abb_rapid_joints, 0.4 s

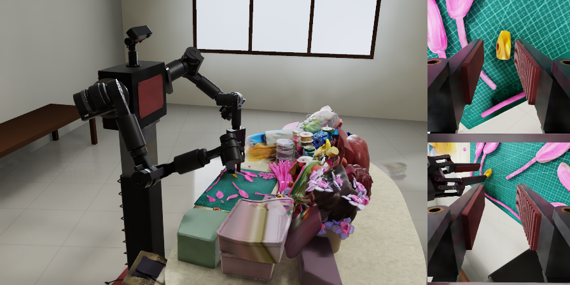R joints -64 84 110 -89 68 108 17, 438 -58 155, -17 75 -64, 13 -63 -77, 31. L joints 34 79 -41 -92 -55 102 -49, 382 166 41, 0 0 -100, -55 -83 0, 30. Camera 939 -1677 888, -32 88 -34, 94 34 0
T_ROB_R: MoveAbsJ [-64.3,83.9,109.7,-89.0,68.0,107.6,17.2], vmax, fine, tool0;
T_ROB_R: g_MoveTo 30.7;
T_ROB_L: MoveAbsJ [34.0,79.0,-41.0,-91.8,-54.8,102.3,-49.2], vmax, fine, tool0;
T_ROB_L: g_MoveTo 29.7;

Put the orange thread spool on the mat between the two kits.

T_ROB_R: g_MoveTo 32.8;
T_ROB_L: MoveAbsJ [33.7,77.3,-42.7,-94.6,-56.3,104.7,-49.7], vmax, fine, tool0;
T_ROB_L: g_MoveTo 40.3;
